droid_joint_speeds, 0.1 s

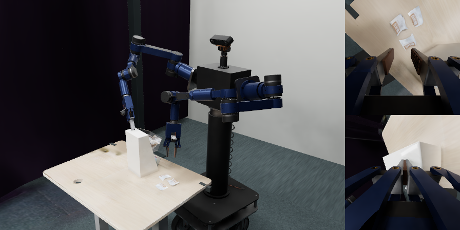R joints 7 40 -88 -55 -45 -122, 556 -110 265, 17 62 -76, -20 -74 -65, 0. L joints -7 84 -68 93 -81 41, 417 68 122, 21 13 -97, 86 -50 11, 35. Torso joints 30. Base. Camera 1344 1296 923, -57 -75 -34, -80 61 0

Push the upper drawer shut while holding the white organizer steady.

[0.00, 0.00, 0.00, 0.00, 0.00, 0.00, 1.00, -0.26, 0.11, -0.42, 0.26, -0.18, 0.21, 0.63, 0.000, 0.000, 0.000, 0.00]
